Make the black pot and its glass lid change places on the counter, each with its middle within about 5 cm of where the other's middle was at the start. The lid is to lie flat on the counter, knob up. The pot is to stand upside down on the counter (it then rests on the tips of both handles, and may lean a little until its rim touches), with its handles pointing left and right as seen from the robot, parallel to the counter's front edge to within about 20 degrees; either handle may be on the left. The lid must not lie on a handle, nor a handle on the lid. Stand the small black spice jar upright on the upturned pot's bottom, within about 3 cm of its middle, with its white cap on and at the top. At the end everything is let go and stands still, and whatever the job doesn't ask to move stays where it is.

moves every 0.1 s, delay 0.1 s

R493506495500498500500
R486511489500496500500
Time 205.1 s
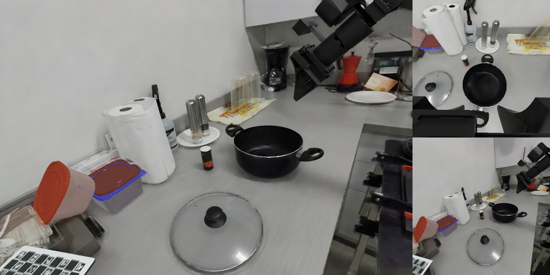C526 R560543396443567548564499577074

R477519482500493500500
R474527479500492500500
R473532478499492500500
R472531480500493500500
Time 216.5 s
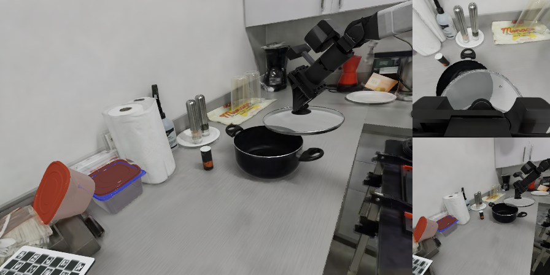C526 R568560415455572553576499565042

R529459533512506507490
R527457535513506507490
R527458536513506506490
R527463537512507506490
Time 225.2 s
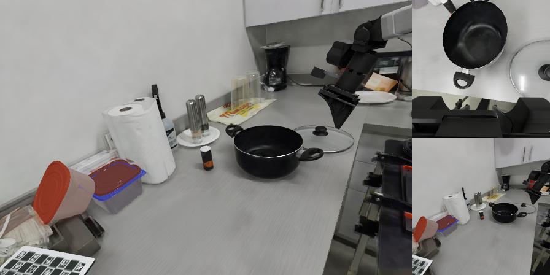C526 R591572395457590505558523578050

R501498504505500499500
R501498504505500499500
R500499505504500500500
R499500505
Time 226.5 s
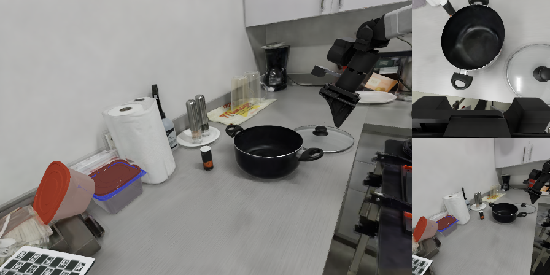C526 R591572397458590510558519579038

R488521501499500500494
R488521503499501500482
R487522505
R487521505499501500484
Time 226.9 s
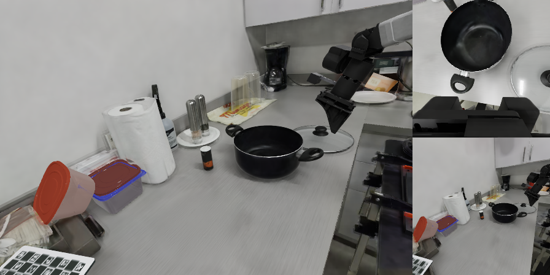C526 R588577396457590509555518581017

R487522505
R488522505499502500487
R489522504
R489522504
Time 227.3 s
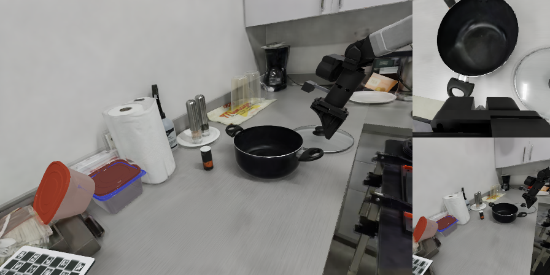C526 R584583396457590508554518582000

R489522504
R490521505
R491519505
R492517504
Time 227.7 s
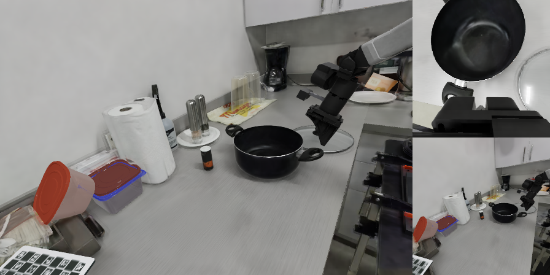C526 R582588397457590509555518582000

R493516503
R490513498
R488510494
R485507489497502500500
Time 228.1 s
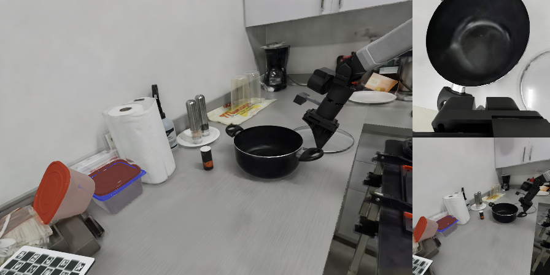C526 R579592397457590509555518582000

R484506488497502500500
R485505486497507500500
R486504485497511500500
R485503483497514501500
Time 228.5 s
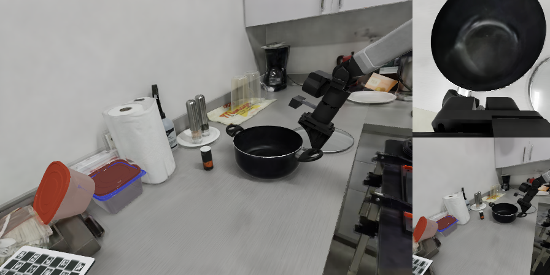C526 R575593393457590509555518581000

R484499484498515501500
R482497486499516502500
R481497487499517502500
R481497488499517503500
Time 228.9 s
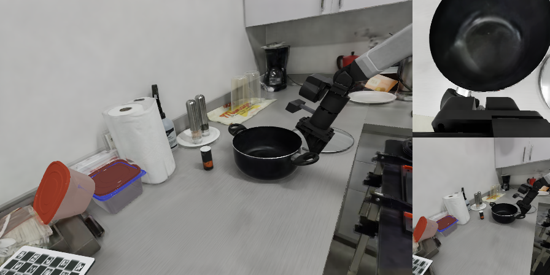C526 R571594387459591513564518575000

R481497488499518503500
R480497489499518503500
R479497490498518503500
R479497491498518503500
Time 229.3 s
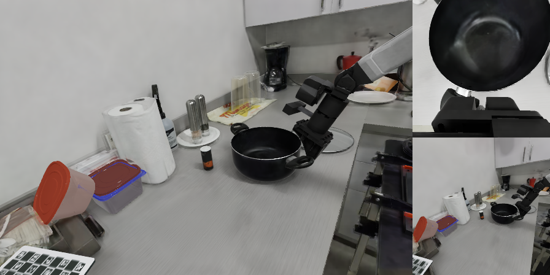C526 R566594383461590518573518566000

R479497492499518503500
R479497493499517503500
R480497495499515503500
R482497497499513503500
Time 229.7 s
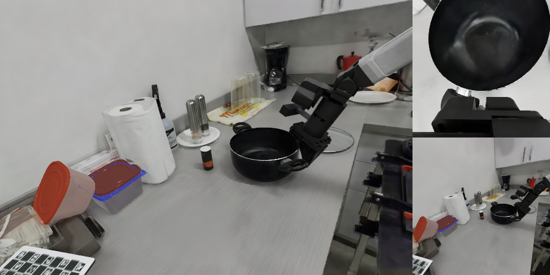C526 R561594379464590523581518556000

R485497501499510503500
R485497501499509503500
R484497501499508503500
R482497500499508502500
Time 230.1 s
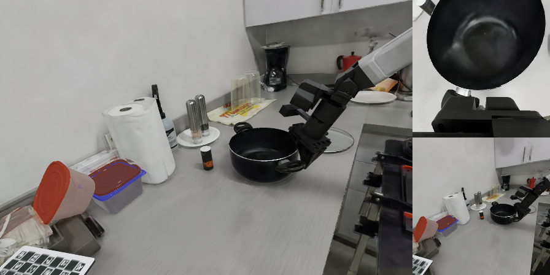C526 R559594377465590526585519549000

R481497500499508502500
R482497500499508503500
R487497501499506502500
R490498503499505502500
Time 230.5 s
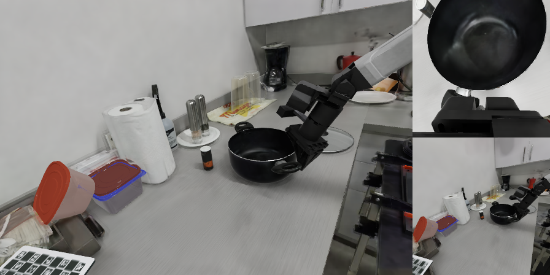C526 R557594376466590527587519545000

R491498503499503502500
R491498503499502502500
R491497503
R491498503
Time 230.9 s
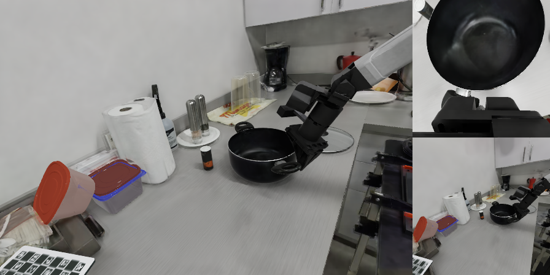C526 R556594376466590527588520543000

R492497502
R495498501
R496498501
R498499500
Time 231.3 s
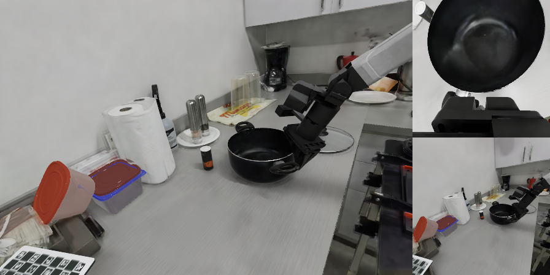C526 R555593377466590528589520542000

R498499501
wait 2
R506497504
R514494507
R519479505
R524464501
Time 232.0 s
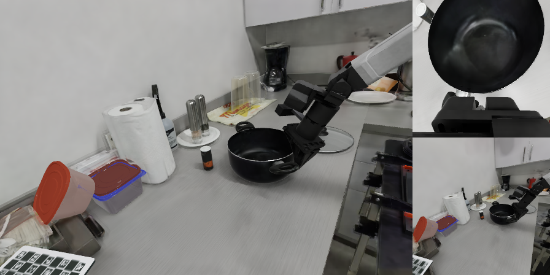C526 R555593378465590528589522541000

R523448501502497501514
R522440504502495502507
R519450515503493503509
R518464521503491503500
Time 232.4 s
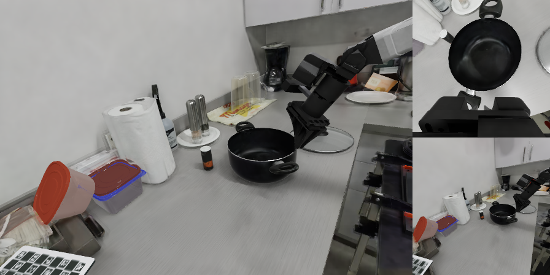C526 R556575382457584532586527543007

R516480524502489503514
R512487523502487505500
R507490525502486507511
R501493529502485509506
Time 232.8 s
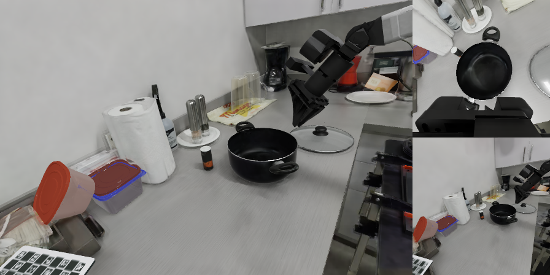C526 R558565393448579534581533549017

R497496533503484512511
R495496535503484514506
R494498534503483515511
R492499535504483516506
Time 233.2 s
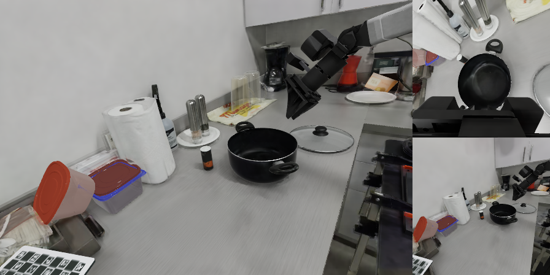C526 R557563405436571529571541556030

R492501535503483517511
R492503534503483517506
R493505534502484517510
R493506533501484517505
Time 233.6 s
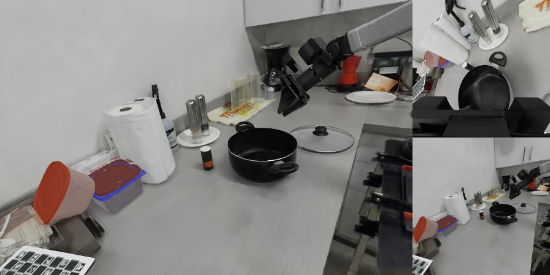C526 R554565419422560520557552564043

R494507533500484517510
R495509532499484517506
R496512530498484517510
R497514528497485516506
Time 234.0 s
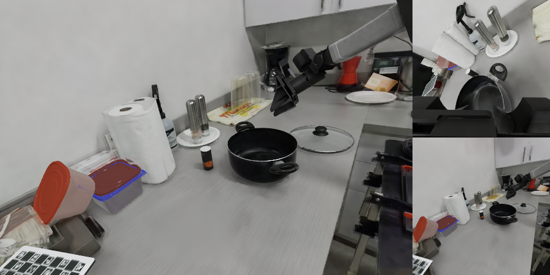C526 R550568432412546509539561569055

R498516526496485516510
R499518525495486515505
R501520520494487513508
R503521513493489511505
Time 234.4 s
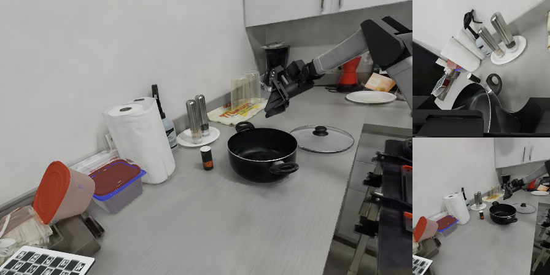C526 R547574444405532496520566572067

R504519506492491509500
R505513499492493506500
R506512498493495504500
R507511498493496503500
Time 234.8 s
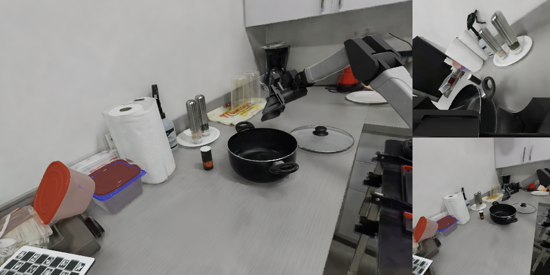C526 R545579449404524487508570571070

R507513500494497503500
R508515500493497502500
R508516499492498502500
R508515498493498501500
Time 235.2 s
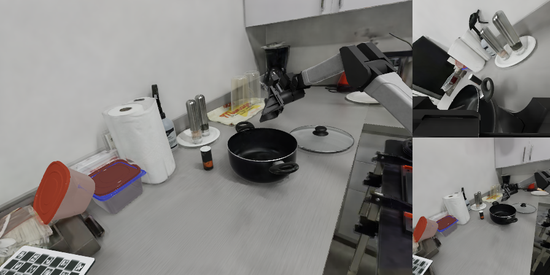C526 R545580451403520484503570571070

R508514498493498501500
R508513499494498501500
R508511497494499501500
R509510494493500500500
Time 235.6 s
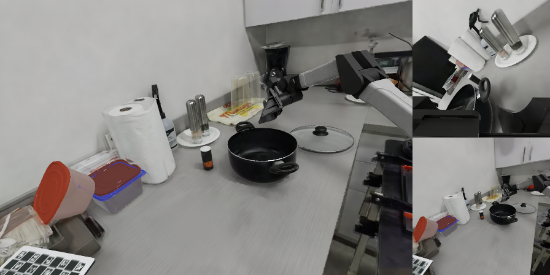C526 R544583453404519481500571571070

R509508494493500500500
R509508494493500500500
R509508495494500500500
R509508496494501500500
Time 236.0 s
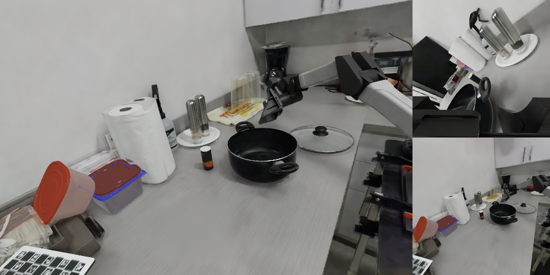C526 R544583452404518480499572569070

R508508497495501499500
R505506497497501499500
R502504497
R499504496
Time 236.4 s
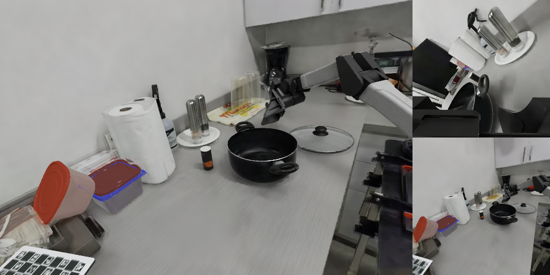C526 R547584452403518481500575567070

R498500498
R498498500
R498496501
R498496502
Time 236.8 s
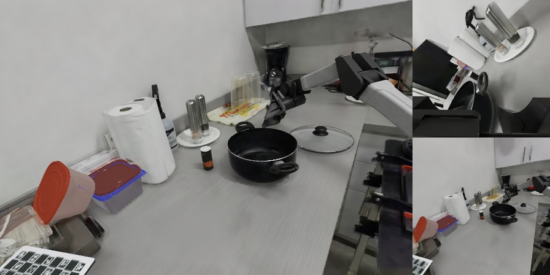C526 R547586451404518480501576565070

R499496502
R499496502
R499496502
R499496501
R500496501
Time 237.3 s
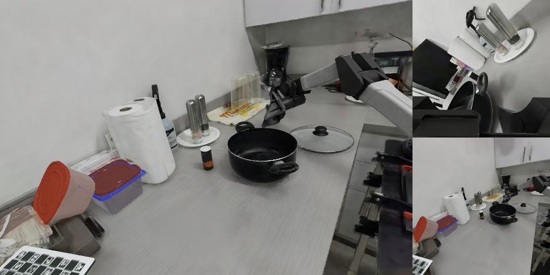C526 R547586451404518481501575566070

R500496501
R500496500
R499497500497500501500
R498498500494501501500
R497498500492501502500
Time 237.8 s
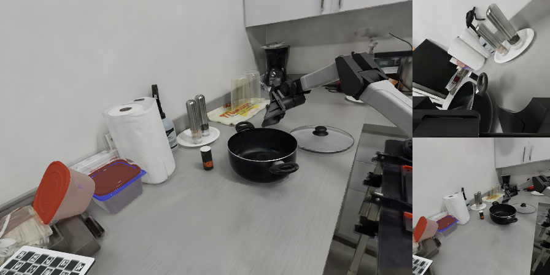C526 R547586451403518481501576565070

R496500499490501502500
R496499498490501503500
R495497499490501503500
R495497498490501504500
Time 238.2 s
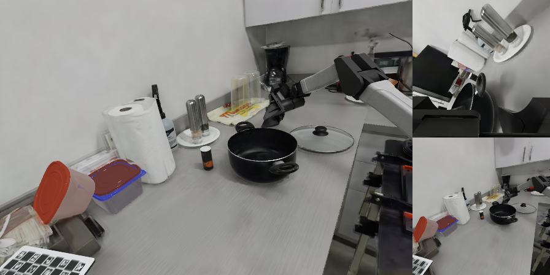C526 R546588451403516482502582558070

R494492500491501504500
R493489500492500504500
R493487501493500504500
R493486500493500504500
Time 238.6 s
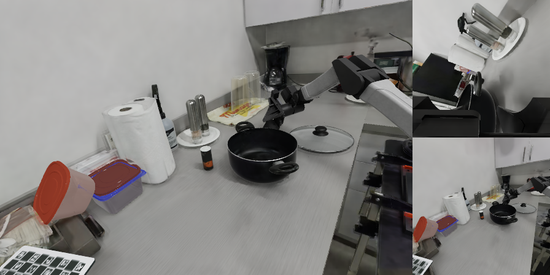C526 R546590451402512483503588548070

R493490498492500504500
R492491498491499504500
R492489499492499504500
R489490498492499504500
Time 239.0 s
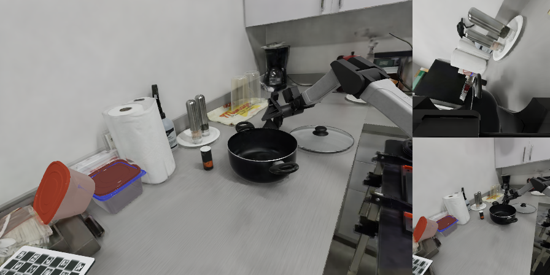C526 R545589451402508484501592539070

R487496496491499503500
R480500493493498503500
R474505492495498502500
R478512493495499500500
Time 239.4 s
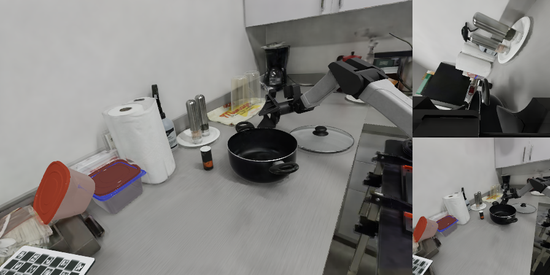C526 R541583451401504483498593536070

R479518494495500499500
R482519497495501499500
R484518500496502499500
R485518500497502499500
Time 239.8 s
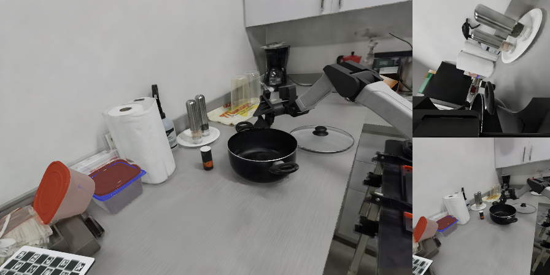C526 R535583448402503481496594534070

R488516501497501499500
R489515501498501499488
R489516501498501499488
R488518500497501499500
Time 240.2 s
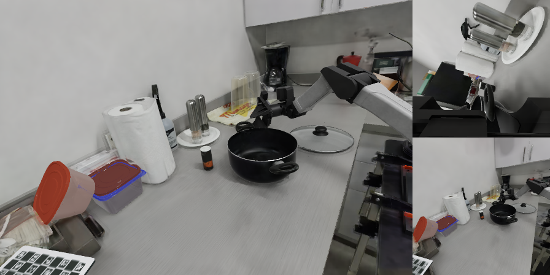C526 R532584448402503482497594534058

R487517498497500499506
R488515498
R491515499
R495517500
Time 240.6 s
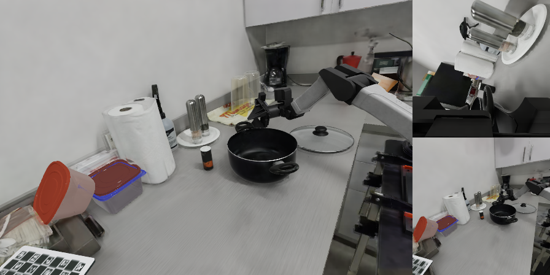C526 R529584448402503482497594533058

R497517502
R497517501
R497517501
R498515500
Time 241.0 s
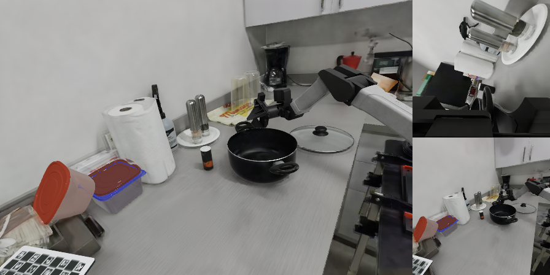C526 R529585448402503482497594533058

R498510500
R498502500
R498497500
R499496500
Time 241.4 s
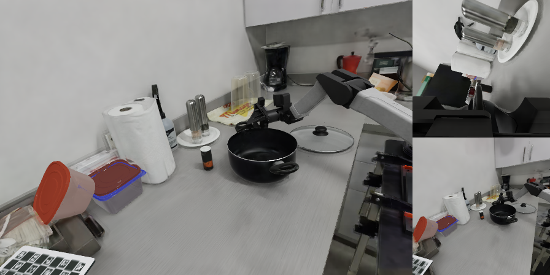C526 R529589448402504482498595531058

R500497500
R500497500
R501497500
R501497500
R500498500
R500498500
R500498500
R501498500501500500460
R500498500501500500460
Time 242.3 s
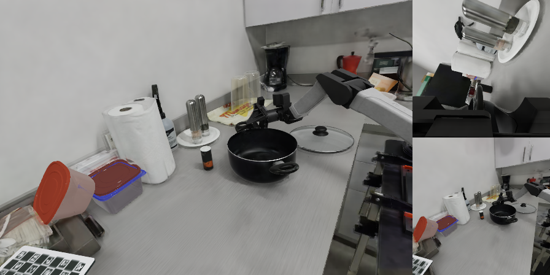C526 R528589448402504482498595531052

R500498500501500500460
R501498500500500500477
R501499500500500500483
R501499500500500500483
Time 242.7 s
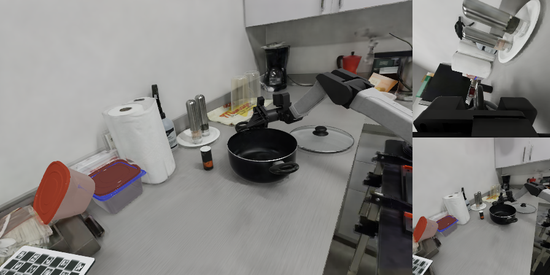C526 R528589448402504482498595531019

R500499500500500500483
R501487496506500502490
R502474491512500503490
R503459485520500505490
R503445481528498507490
R502437478533497508490
